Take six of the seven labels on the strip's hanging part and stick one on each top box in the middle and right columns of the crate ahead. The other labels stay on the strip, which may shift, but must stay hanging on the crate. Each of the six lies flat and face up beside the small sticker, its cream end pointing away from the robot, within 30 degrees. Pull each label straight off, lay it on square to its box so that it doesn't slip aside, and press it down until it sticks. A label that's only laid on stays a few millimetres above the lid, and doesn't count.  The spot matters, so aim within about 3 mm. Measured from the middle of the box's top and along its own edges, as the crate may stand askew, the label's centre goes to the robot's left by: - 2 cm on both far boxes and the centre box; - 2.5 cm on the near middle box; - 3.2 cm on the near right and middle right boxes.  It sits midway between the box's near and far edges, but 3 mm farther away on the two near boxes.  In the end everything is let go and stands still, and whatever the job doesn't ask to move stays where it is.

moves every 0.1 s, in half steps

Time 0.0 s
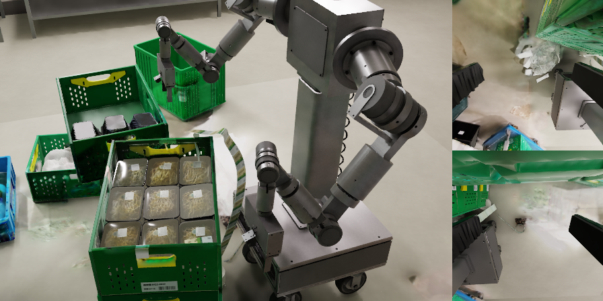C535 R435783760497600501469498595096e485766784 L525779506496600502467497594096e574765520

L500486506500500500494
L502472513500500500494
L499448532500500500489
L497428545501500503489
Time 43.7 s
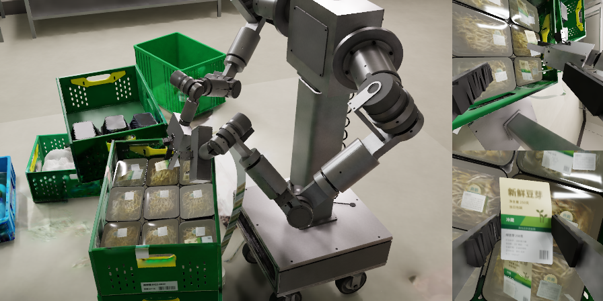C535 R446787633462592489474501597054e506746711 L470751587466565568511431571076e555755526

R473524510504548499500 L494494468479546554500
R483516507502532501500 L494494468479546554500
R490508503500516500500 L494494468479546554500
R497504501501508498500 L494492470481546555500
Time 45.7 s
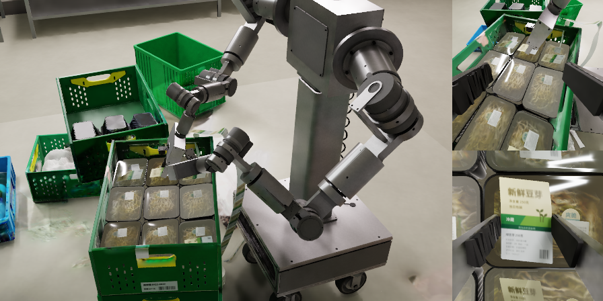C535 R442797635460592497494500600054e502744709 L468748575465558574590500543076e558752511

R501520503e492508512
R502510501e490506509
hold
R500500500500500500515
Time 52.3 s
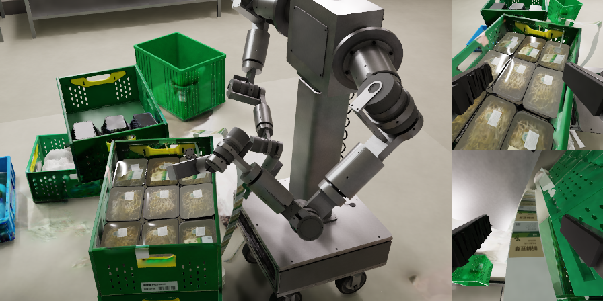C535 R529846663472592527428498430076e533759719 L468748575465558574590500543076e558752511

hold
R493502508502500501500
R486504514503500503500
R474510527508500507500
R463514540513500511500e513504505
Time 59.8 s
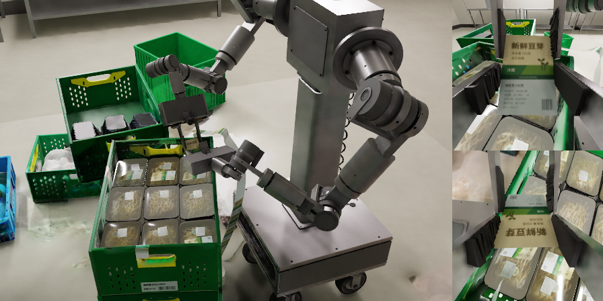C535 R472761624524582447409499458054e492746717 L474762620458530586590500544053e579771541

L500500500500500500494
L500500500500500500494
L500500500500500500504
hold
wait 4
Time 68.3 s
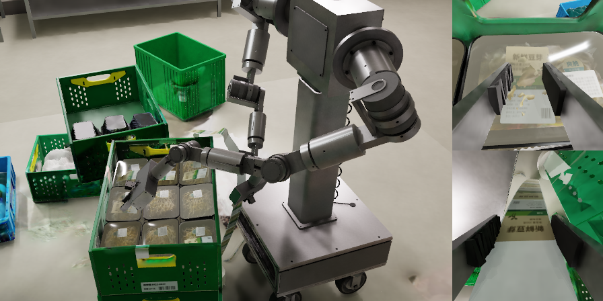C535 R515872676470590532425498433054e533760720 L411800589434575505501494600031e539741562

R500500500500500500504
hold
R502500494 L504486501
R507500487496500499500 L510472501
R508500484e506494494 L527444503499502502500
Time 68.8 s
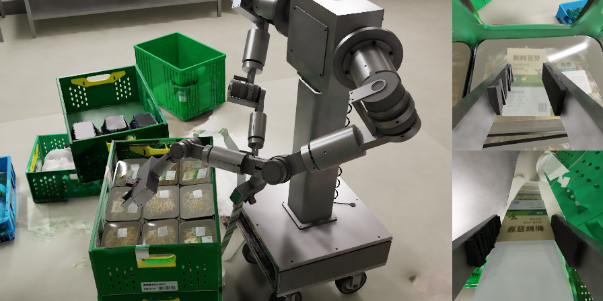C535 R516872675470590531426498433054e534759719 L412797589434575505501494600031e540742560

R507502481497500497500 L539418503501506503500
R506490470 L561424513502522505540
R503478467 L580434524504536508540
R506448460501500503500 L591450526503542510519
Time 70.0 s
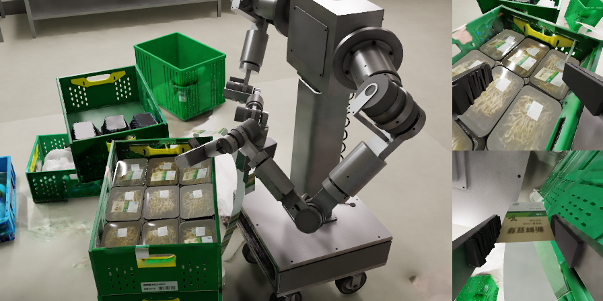C535 R527819656488599508421495439053e530764726 L469759607455560567582497557076e562759525

R523384476478504486500 L574466520504536508500
R516384474476506485500 L550478516502526505500e505500493
R507382473476506485500 L527488507501514504500e502504505
R487384470476506483500e461482478 L514494507501506503500
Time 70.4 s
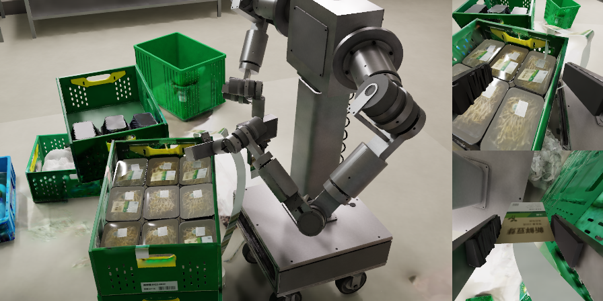C535 R530793650501600490418495443053e528762724 L479755610465557574590500543076e563759523

R467388467474508482500e447478475 L503500503
R442396467476508485500
R432404465476506485500
R422410464476506485500
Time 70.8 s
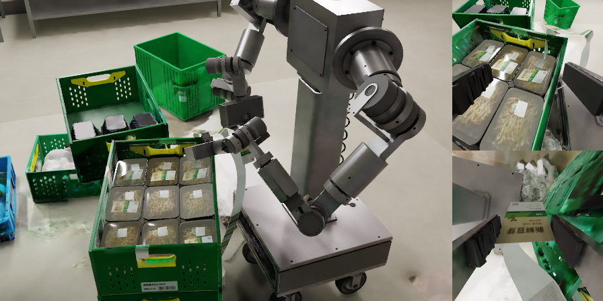C535 R518771643512595471415495448053e516757719 L479755610465557574590500543076e563759523

R415416465478506486500
R406430465476506485500e425474495
R399444462474506482500e424478505
R388474462478508484500
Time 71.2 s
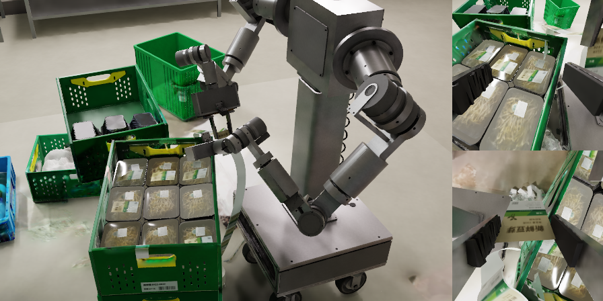C535 R500757635521587455412496452053e504752717 L479755610465557574590500543076e563759523

R385496459478508484500
R396508465479506486500
R408514472483504488500
R438512482489504490500
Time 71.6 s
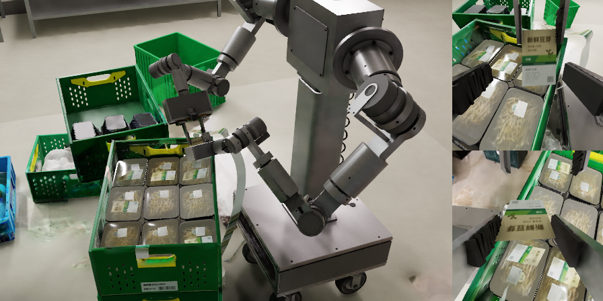C535 R475759626528575440410499457053e494750721 L479755610465557574590500543076e563759523

R464506489493502495500
R483504494
Le499502510
Le499502510
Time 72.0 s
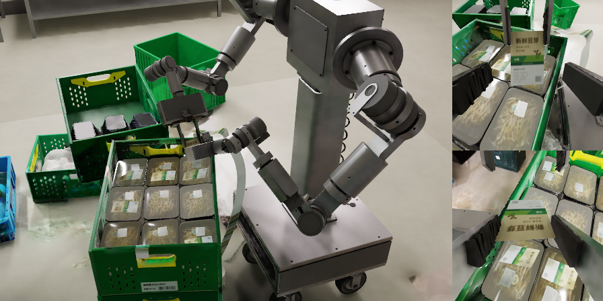C535 R472759625529573438410499457053e492750722 L479755610465557574590500543076e563760524

hold
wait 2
L497508509
L491516520504498501500
L484526533507498505500
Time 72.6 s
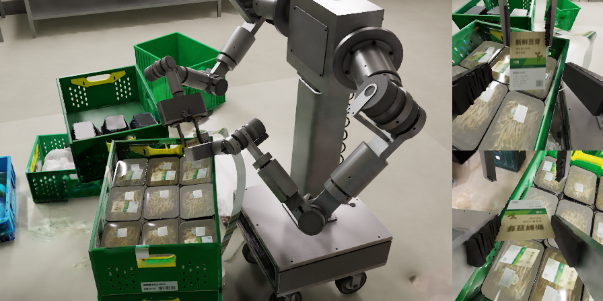C535 R472759625529573438410499457053e492750722 L477757613463555575590501544076e564761526

L480536544507498505500
L487530536504498501494
L494520523500500500494
L497508509500500500489
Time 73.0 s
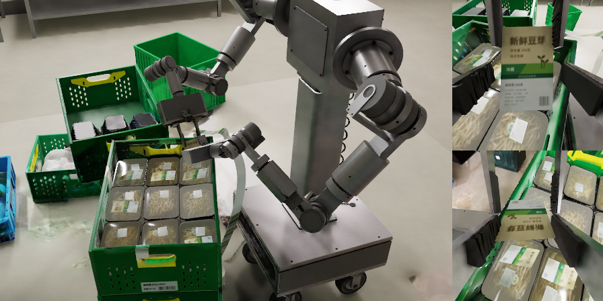C535 R472759625529573438410499457053e492750722 L474763619462552576590501545068e566763531

L499502502500500500489
L500500500500500500489
L500500500500500500489
L500500500500500500489
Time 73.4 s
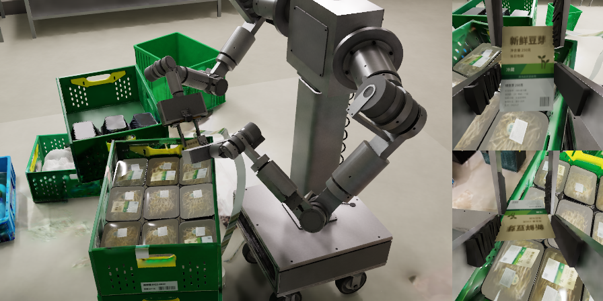C535 R472759625529573438410499457053e492750722 L474763619462552576589501545054e566763531

L500500500500500500490
L500500500500500500491
L500500500500500500494
L500500500500500500494
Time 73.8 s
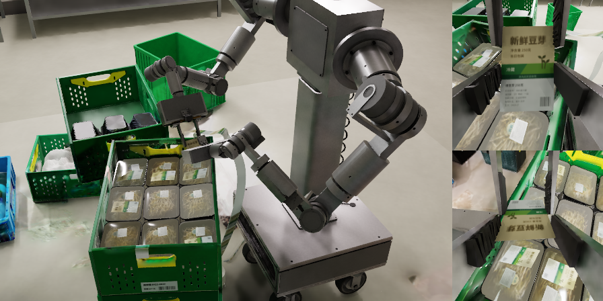C535 R472759625529573438410499457053e492750722 L474763619462552576589501545053e566763531

L500500500500500500504
hold
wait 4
R500500500500500500523
R500498500500500500523
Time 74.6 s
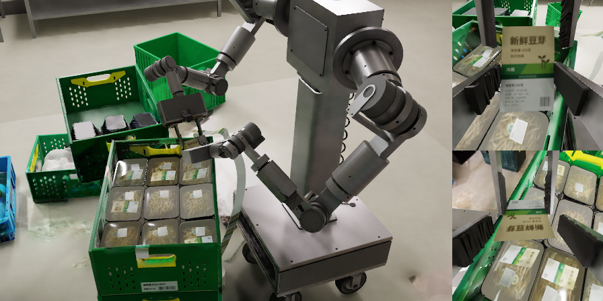C535 R472759625529573438410499457070e492750722 L474763619462552576590501545053e566763531

R500498500500500500506
hold
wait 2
R496492511
R491482520
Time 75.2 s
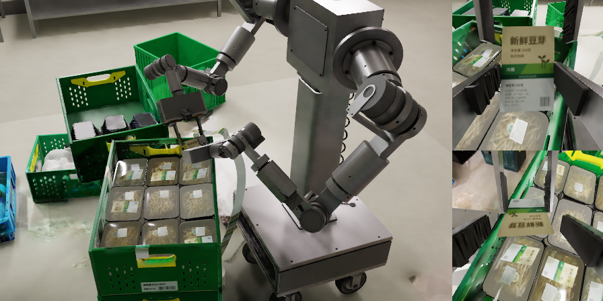C535 R471758627529573439410499457076e492750722 L474763619462552576590501545053e566763531

R491470533 L494506494497494497500
R493460542502500501500 L487510489496486494500
R528476529509500505494 L474522478492472487500
R563494514512498508494 L465534466488458479500
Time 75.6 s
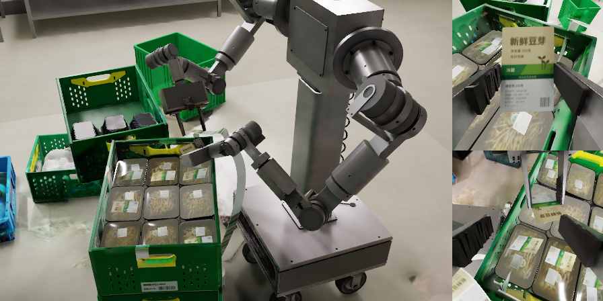C535 R475752634527577442410499457072e492750722 L470767615454560565580496560053e566763535

R594504510515496512494 L457540459487450476500
R614510509518494515495 L452544455486446474500
R615526511518494515500 L451542457486444474500
R611540516521494514500 L451542457485444476500
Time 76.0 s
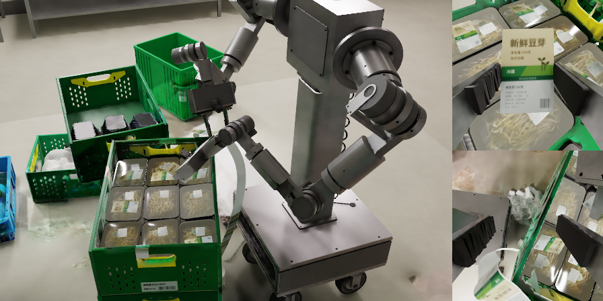C535 R499757637520587455412496453067e503752719 L459778604446576535545492589053e561761546

R603556522521494514500 L453542458486446474500
R595568525521494514500 L451542457486444474500
R587580531521494514500 L455536461485450478500
R580584531521494514500e536530525 L461532465487456478500
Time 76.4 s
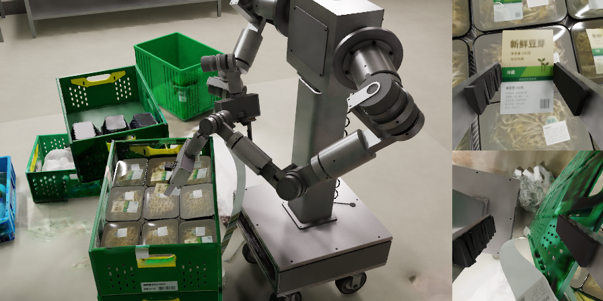C535 R517770642512594468414494450067e513757720 L450786595453588507509497600053e551754557

R571592534521494514500e529528527 L472520477493470485500
R560598534520494516500 L483508488496482492500
R545606535522494514500 L492504493497490497500
R530610534522494514500
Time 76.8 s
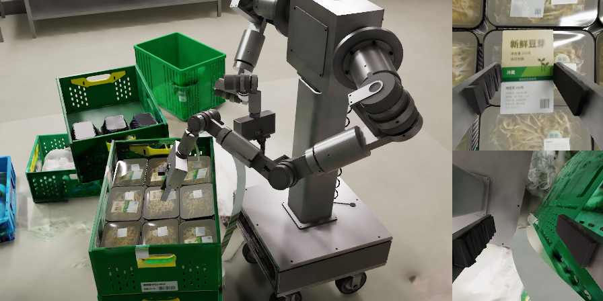C535 R530795650501599486417493444067e521763726 L446790591460591496492501600053e545748562

R511614534521496514500
R496616535521496514500
R488616534521494514500
R484614533521494514500 Le496498486
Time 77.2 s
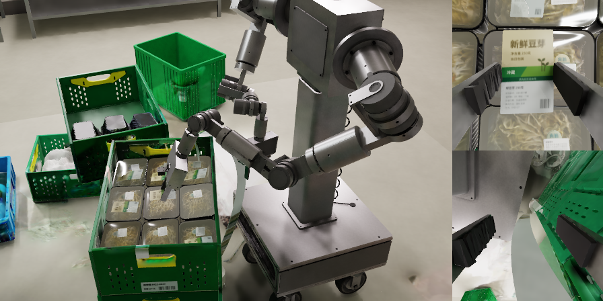C535 R529821657490600502420493441067e523767731 L446790591460591496492501600053e545748562

R484614533521496514500 Le495498483
R485614531521494514500
R485614531521494514500
R484614533521496514500
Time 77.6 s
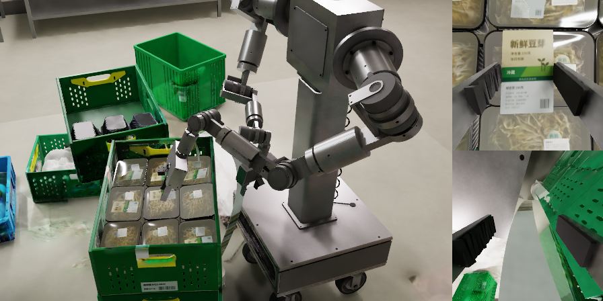C535 R525847664479596517423494437067e527766729 L446790591460591496492501600053e545747560

R486600529519496513500
R488586523518496510500
R493558514511498506500
R497530508505498504500e531484477
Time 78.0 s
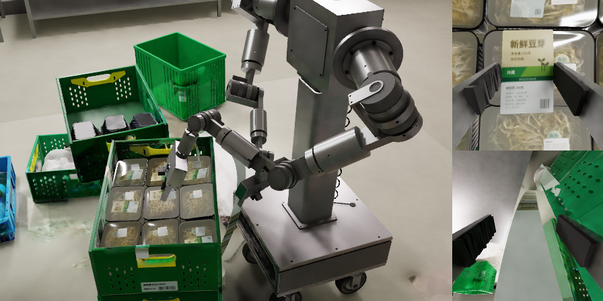C535 R523863668473593526424496435067e532762722 L446790591460591496492501600053e544747560

R499514504e525490490 Le498498489
R508502503 Le498498489
hold
hold
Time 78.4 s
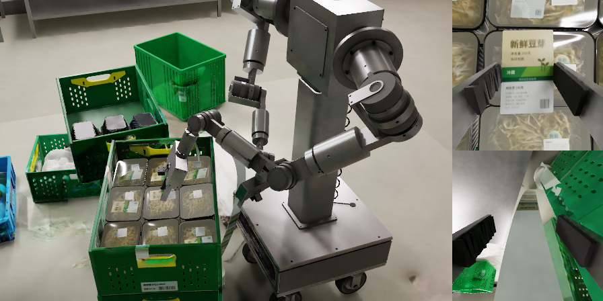C535 R522864668472592526425496435067e535761721 L446789591460591496492501600053e544747559

hold
hold
hold
hold
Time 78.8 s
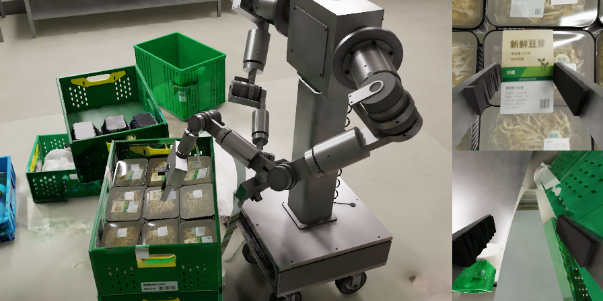C535 R522864669472592526425496434067e535761721 L446790591460591496492501600053e544747559

hold
R493504508504500501500 L496510499501500503500
R486508514505500504500 L494520500501500504500
R477510522506500506500 L496532499499500504500
R470514532508500507500 L496540499499500504500
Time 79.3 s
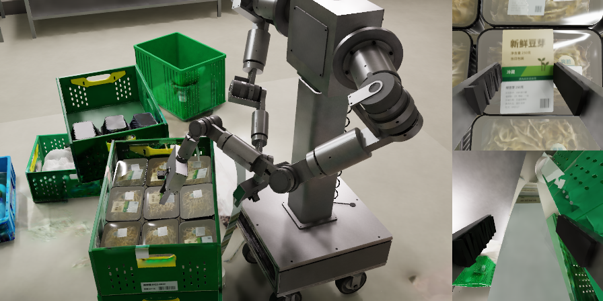C535 R519866673469590531425496434067e535760721 L445795591457590496492501600053e546749558

R474510525506500506500 L498532499
R483508519505500504500 L501520498
R492504510502500501494 L501510498
R497500501500500500494
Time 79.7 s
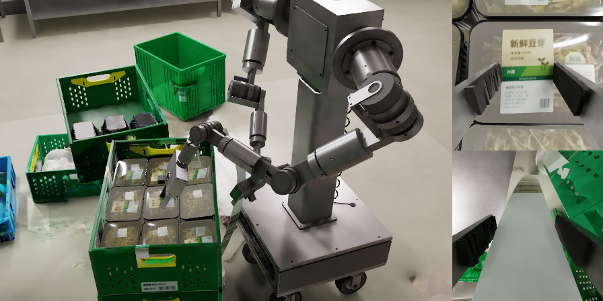C535 R515868676467588533425496434062e534761721 L445798591456590496492501600053e547750558

R500500500500500500489e509498499
R500500500500500500489e511498500
R504502501500500500489
R501500498500500500490
